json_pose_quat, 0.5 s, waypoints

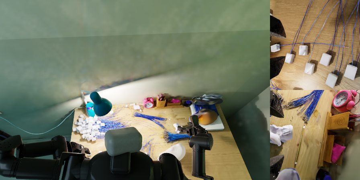R 410 -465 129, 61 21 -76, 34 -94 1, 80. L 147 257 117, 0 -32 -95, 95 31 -10, 41. Camera -106 -42 1388, 56 -1 -83, 1 -100 3
{"right": {"position": [0.410, -0.465, 0.129], "rotation": [0.056, -0.924, -0.164, -0.340], "gripper": 0.080}, "left": {"position": [0.147, 0.257, 0.117], "rotation": [0.093, 0.573, 0.804, -0.131], "gripper": 0.041}}

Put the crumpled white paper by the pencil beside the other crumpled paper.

{"right": {"position": [0.404, -0.465, 0.145], "rotation": [0.057, -0.924, -0.164, -0.341]}}
